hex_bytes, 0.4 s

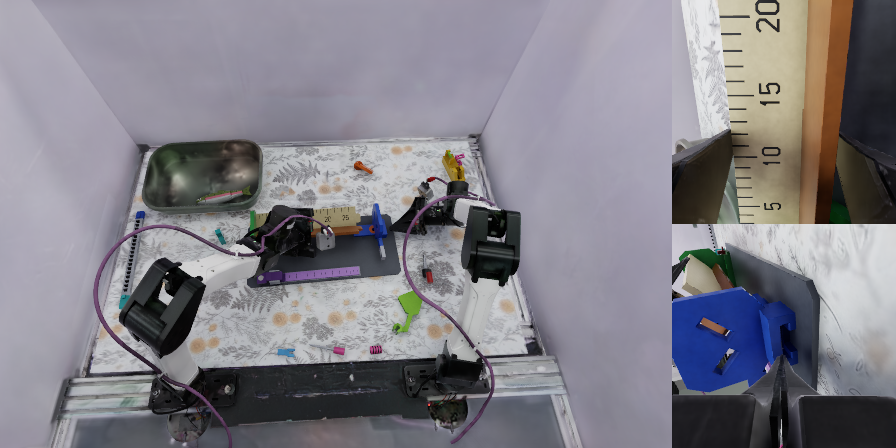R 177 934 507, -89 39 23, 39 92 -3, 0. L -99 896 487, 44 64 63, 7 68 -73, 80. Camera 966, 1 88 48, 100 -1 0

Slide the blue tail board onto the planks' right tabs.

8197DF838800800800FFF8047FF7F97FC8087FD960
